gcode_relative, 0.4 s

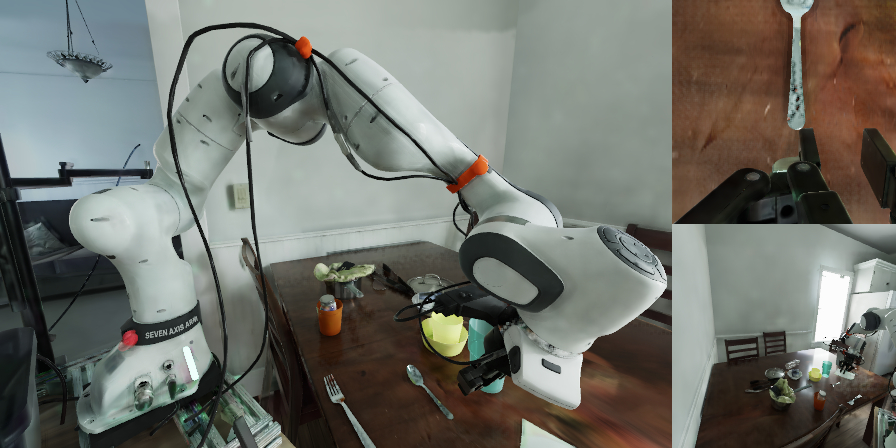R 344 -477 93, 19 45 -87, 93 -37 1, 28. Camera -115 -600 485, 70 69 -21, 70 -72 -3

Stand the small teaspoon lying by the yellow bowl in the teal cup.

G91 G1 X-4.1 Y0.3 Z-15.9 A1.7 B-0.9 C-0.1 S27.6
